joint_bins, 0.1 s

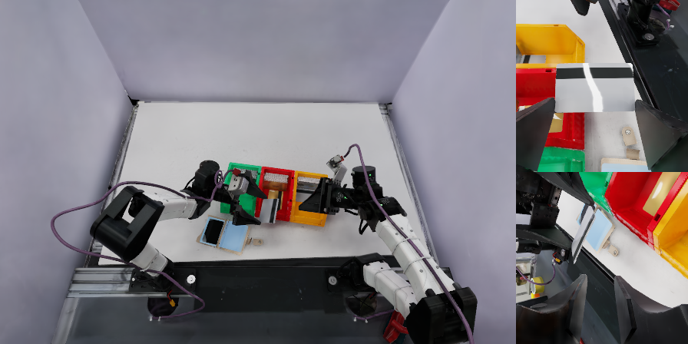R joints 11 51 35 -29 -46 26, 182 -131 176, 35 80 -49, 28 -59 -76, 28. L joints -32 90 31 40 70 13, 191 3 139, -22 -97 -12, -98 21 7, 85. Camera -169 17 957, 52 -1 -86, 0 -100 1

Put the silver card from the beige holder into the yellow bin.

133 120 122 134 134 149 82 128 127 128 126 128 129 224
